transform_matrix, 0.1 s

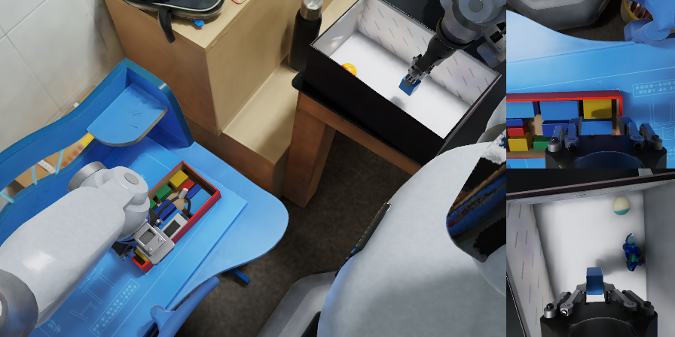R 195 -477 79, 16 -4 -99, 22 98 0, 24. L 440 109 14, 11 -2 -99, 11 99 -1, 53. Camera 126 184 912, 24 -33 -91, -81 -58 0
right matrix: -0.963 0.216 0.163 0.195 0.213 0.976 -0.035 -0.477 -0.167 0.001 -0.986 0.079; gripper: 0.024
left matrix: -0.987 0.115 0.109 0.440 0.113 0.993 -0.020 0.109 -0.111 -0.007 -0.994 0.014; gripper: 0.053

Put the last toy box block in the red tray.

right matrix: -0.963 0.208 0.169 0.210 0.206 0.978 -0.030 -0.450 -0.172 0.006 -0.985 0.118; gripper: 0.017
left matrix: -0.987 0.114 0.111 0.438 0.112 0.993 -0.020 0.117 -0.112 -0.007 -0.994 0.043; gripper: 0.052
